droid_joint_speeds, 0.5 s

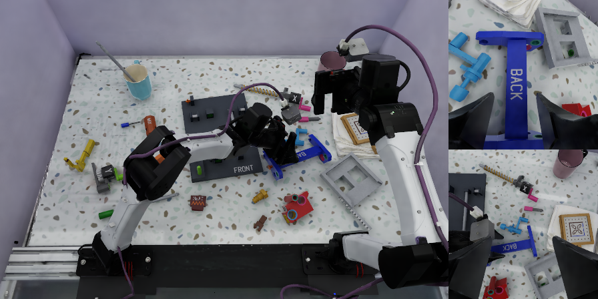R joints 5 69 78 -42 -4 -3, 343 -258 292, 82 15 -55, 19 -98 1, 86. L joints -51 128 87 10 27 -10, 308 -195 63, 14 -88 -46, -86 -34 38, 59. Camera -168 10 949, 48 0 -88, -1 -100 0

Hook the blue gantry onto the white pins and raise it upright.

[0.00, 0.00, 0.00, 0.00, 0.00, 0.00, 0.00, -0.04, 0.13, 0.10, 0.04, -0.02, -0.04, 0.32]
